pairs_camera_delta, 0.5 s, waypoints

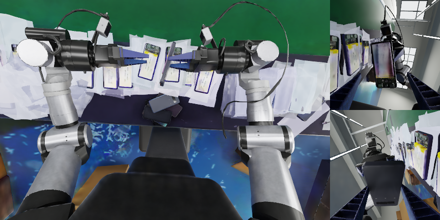R 19 -163 485, -100 -6 1, 0 2 100, 64. L -66 -167 465, 98 -8 18, 19 15 -97, 93. Camera 716, -1 23 -97

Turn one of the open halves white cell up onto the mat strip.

R: position x=+0 y=-3 z=-2 rotation rx=-0.7 ry=-0.5 rz=+0.3 grip=-12 | L: position x=+35 y=+15 z=+14 rotation rx=-10.5 ry=+10.5 rz=+6.6 grip=-1
